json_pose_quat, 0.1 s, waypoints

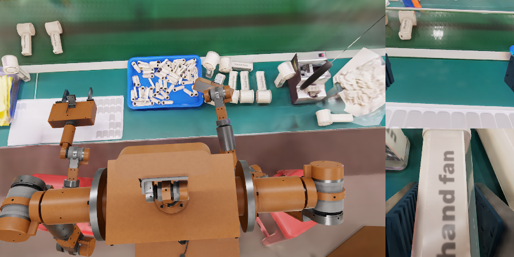R 521 -182 33, 52 -23 -82, -41 -91 0, 35. L 468 392 145, 94 1 -35, 2 -100 3, 88. Camera -49 -39 1253, 29 -2 -96, -5 -100 0
{"right": {"position": [0.521, -0.182, 0.033], "rotation": [0.060, 0.934, -0.201, 0.290], "gripper": 0.035}, "left": {"position": [0.468, 0.392, 0.145], "rotation": [0.007, 0.821, 0.014, 0.570], "gripper": 0.088}}

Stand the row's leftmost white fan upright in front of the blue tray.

{"right": {"position": [0.488, -0.164, 0.083], "rotation": [0.038, 0.936, -0.241, 0.252], "gripper": 0.024}, "left": {"position": [0.467, 0.391, 0.143], "rotation": [0.007, 0.822, 0.014, 0.570]}}
